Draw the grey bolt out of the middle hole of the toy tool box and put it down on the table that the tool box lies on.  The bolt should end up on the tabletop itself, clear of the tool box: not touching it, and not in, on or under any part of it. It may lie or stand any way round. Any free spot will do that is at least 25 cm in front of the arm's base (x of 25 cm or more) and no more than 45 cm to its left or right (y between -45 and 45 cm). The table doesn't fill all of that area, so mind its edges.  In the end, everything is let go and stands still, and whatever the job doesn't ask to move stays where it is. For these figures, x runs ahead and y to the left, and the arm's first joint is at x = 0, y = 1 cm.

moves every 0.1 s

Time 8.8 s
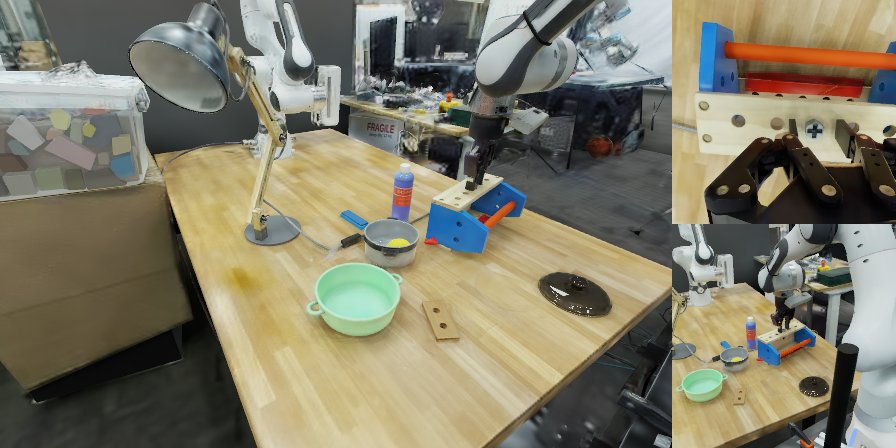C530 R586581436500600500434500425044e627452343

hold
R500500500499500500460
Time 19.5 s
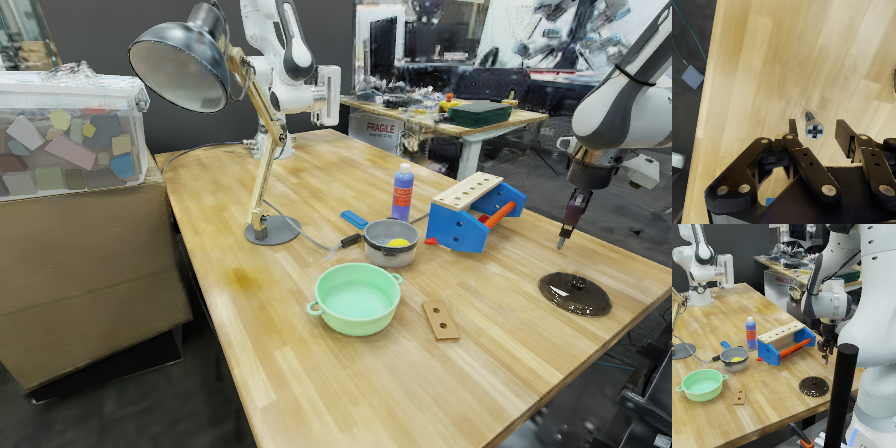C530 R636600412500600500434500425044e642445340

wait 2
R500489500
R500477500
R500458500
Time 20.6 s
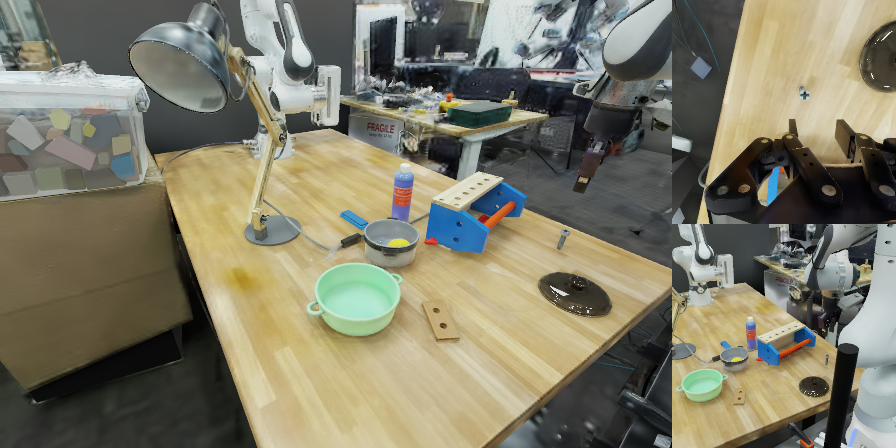C530 R635572414498600501435499424044e648435320

R504500494498502497500
R504504496498502497500
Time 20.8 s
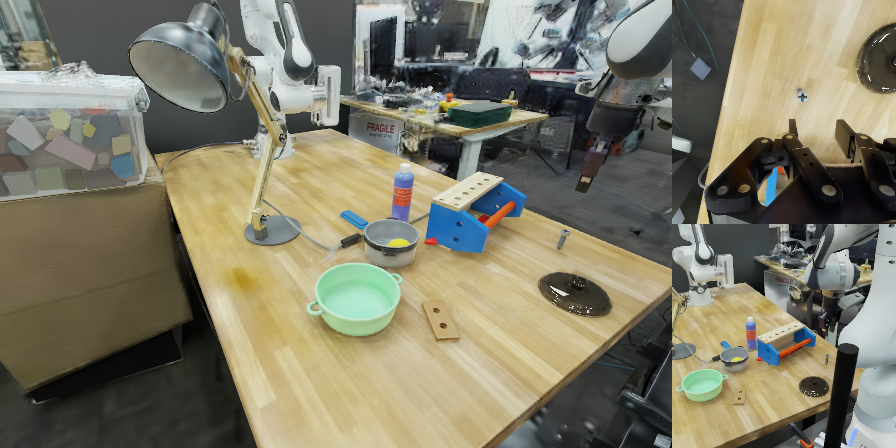C530 R635572413498600501435499424044e648434319

R503503498498502497500
R502502500
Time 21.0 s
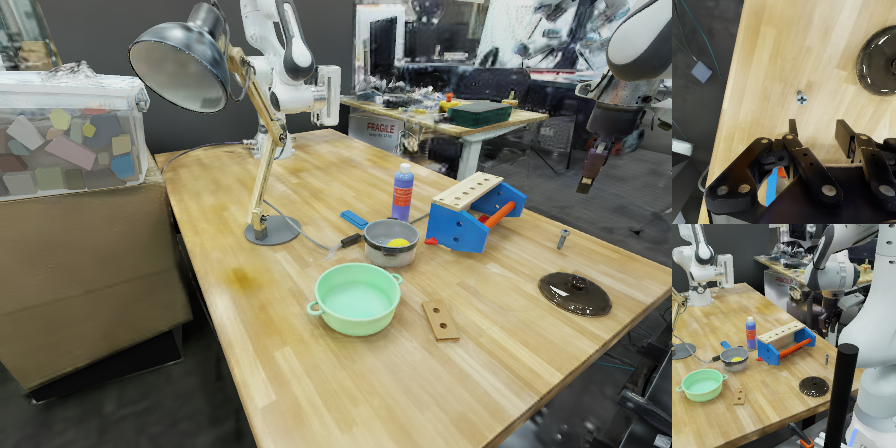C530 R635572412499600500434500425044e648434319

R502501501
R501501503
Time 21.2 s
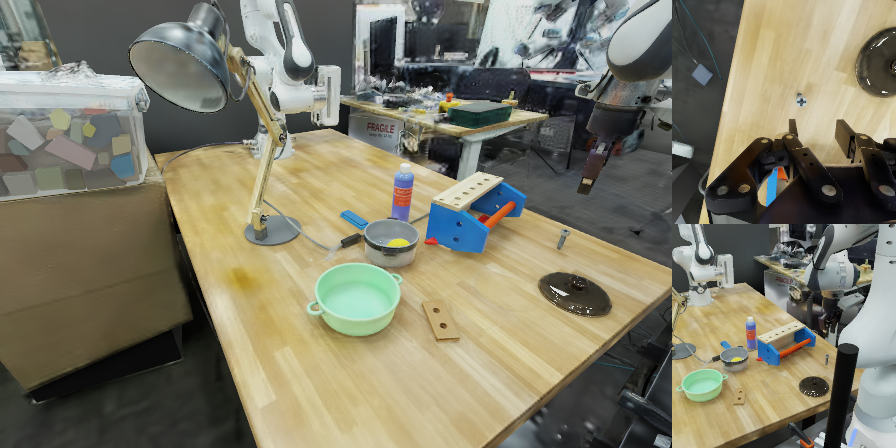C530 R635572411500600500434500425044e648434319

R501501503
R500501504
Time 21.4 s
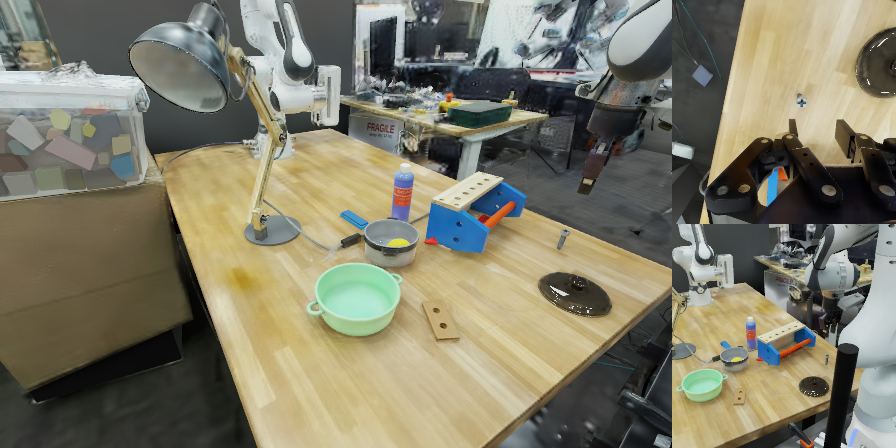C530 R636572411500600500433500425044e648434319

R500501504
R500501503
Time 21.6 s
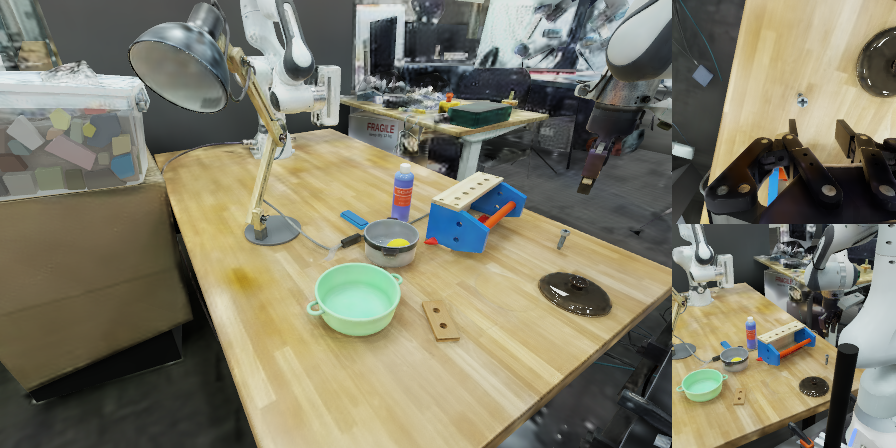C530 R636572412500600500433500425044e648434320

R500501502
hold
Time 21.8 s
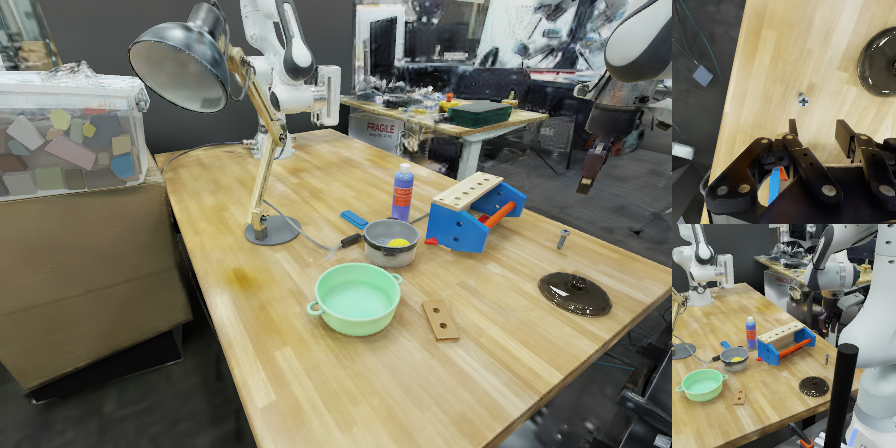C530 R636573412500600500433500425044e648435320

hold
hold
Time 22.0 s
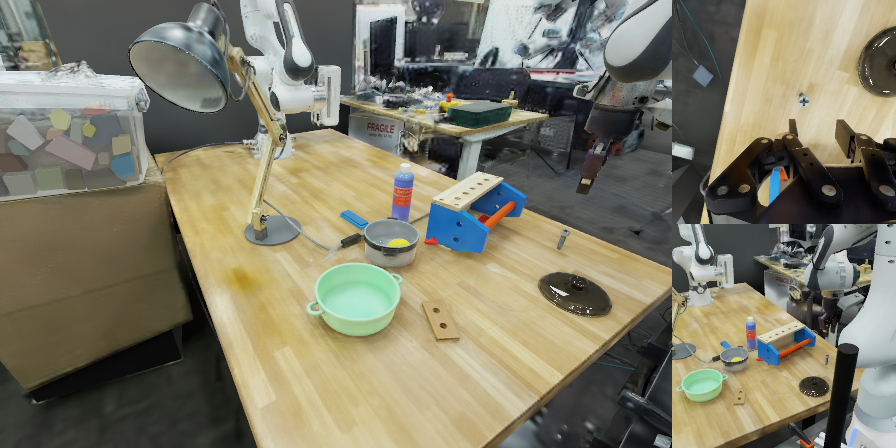C530 R636573412500600500433500425044e648435320

hold
hold
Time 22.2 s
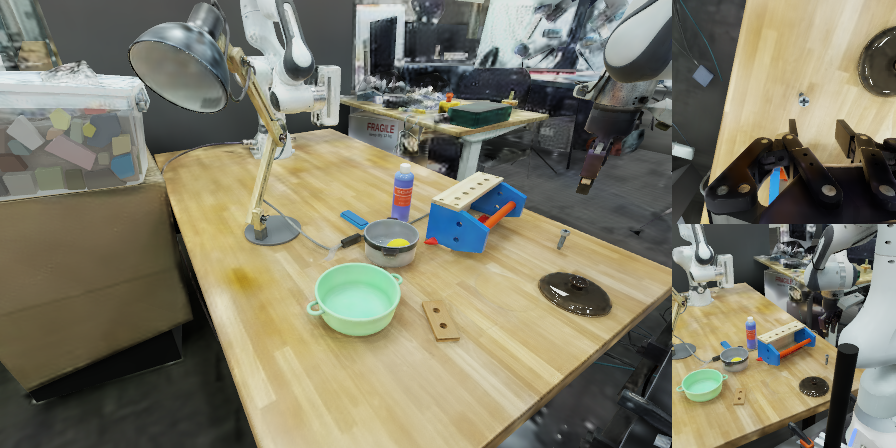C530 R636573412500600500433500425044e648435320

hold
hold
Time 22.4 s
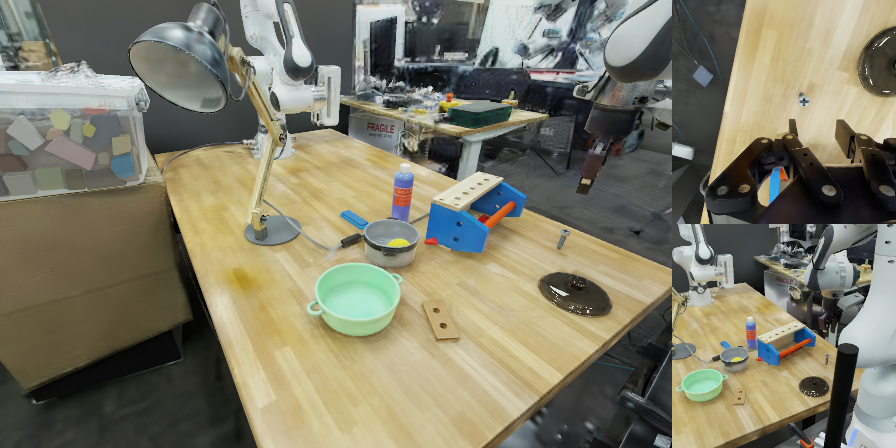C530 R636573412500600500433500425044e648435320

hold
hold
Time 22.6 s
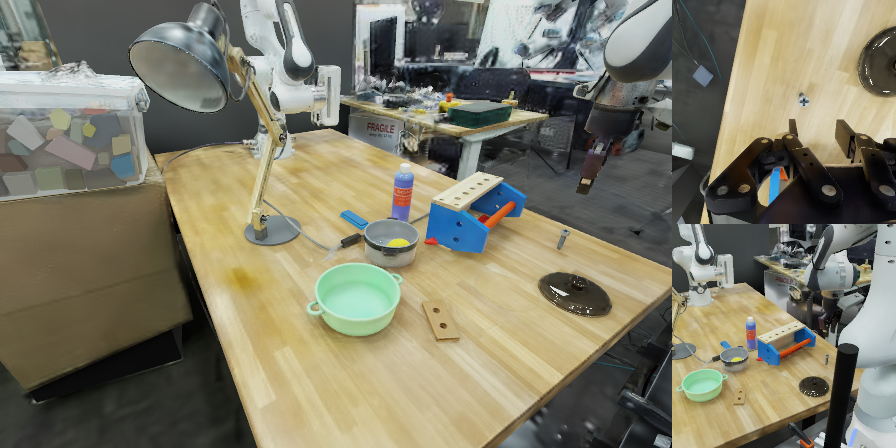C530 R636573412500600500433500425044e648435320

hold
hold
